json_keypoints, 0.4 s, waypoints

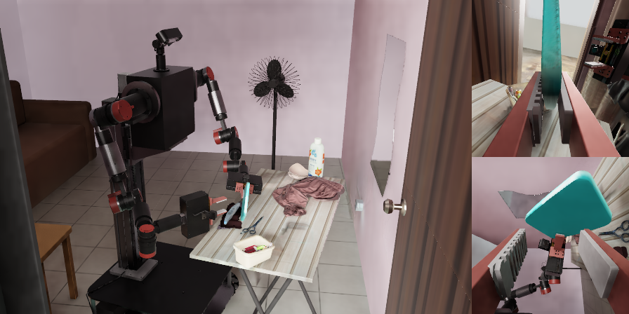R 414 -352 187, 54 84 1, 1 0 -100, 42. L 447 -207 168, 35 -94 -1, -92 -35 17, 9. Camera 950 -1673 888, -32 88 -34, 94 35 0
{"right": {"points": [349.1, -453.5, 186.3, 413.6, -352.6, 218.1, 414.1, -352.4, 156.1]}, "left": {"points": [404.8, -94.1, 169.8, 433.0, -211.7, 170.5, 460.1, -201.6, 165.6]}}

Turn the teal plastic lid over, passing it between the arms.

{"right": {"points": [347.6, -450.0, 185.6, 412.3, -349.3, 217.5, 413.1, -349.2, 155.7]}, "left": {"points": [405.4, -94.0, 171.2, 441.7, -208.7, 177.3, 452.7, -204.3, 161.2]}}
